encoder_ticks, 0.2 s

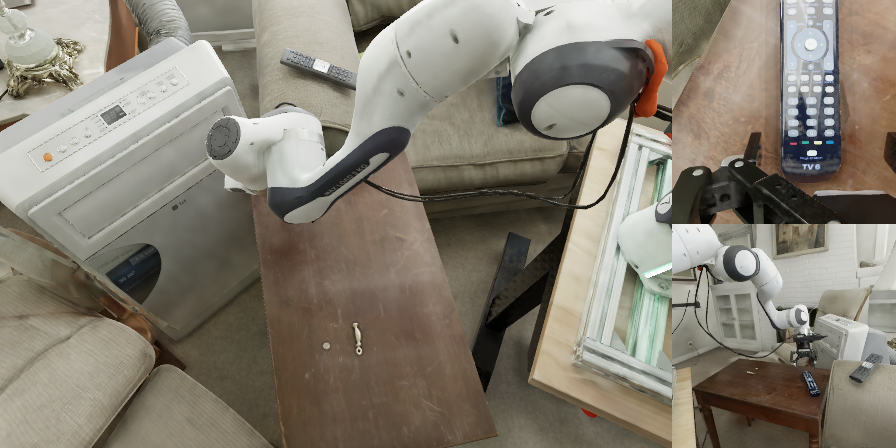R joints 11 69 7 -68 -26 120 -33, 647 116 42, -18 -33 -93, -90 44 1, 84. Camera 378 522 890, 19 -41 -89, -90 -43 0
2169,2838,2123,1272,1754,3419,1677,84

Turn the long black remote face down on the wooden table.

2168,2888,2117,1307,1749,3451,1677,84
